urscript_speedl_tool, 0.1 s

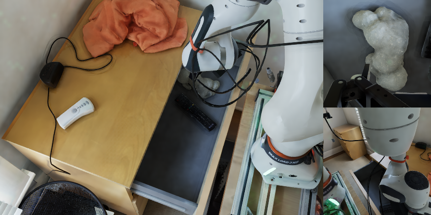R 163 1115 742, -8 100 4, -66 -2 -75, 88. Camera 1001, 0 89 46, 100 0 0

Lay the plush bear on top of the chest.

speedl(in_tool([-0.005, -0.008, 0.007, 0.01, -0.01, 0.03]), a=5)
rq_move(1)
